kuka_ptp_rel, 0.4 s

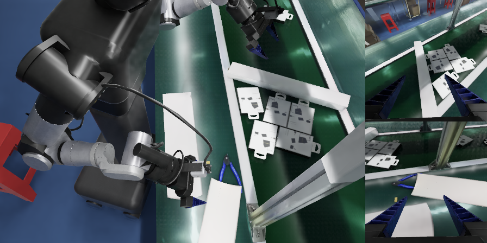R joints 24 -15 7 -137 -15 56 -94, 322 -218 88, 74 15 -66, 20 -98 1, 97. L joints -3 30 24 -127 46 75 102, 437 330 221, 79 -18 -59, -26 -96 -5, 103. Camera 329 -488 951, -15 49 -86, 96 28 0

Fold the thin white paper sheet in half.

R: PTP_REL {A1 -8.42, A2 -9.19, A3 -0.51, A4 -1.46, A5 -5.12, A6 19.50, A7 6.44}
R: GRIP(62.4)
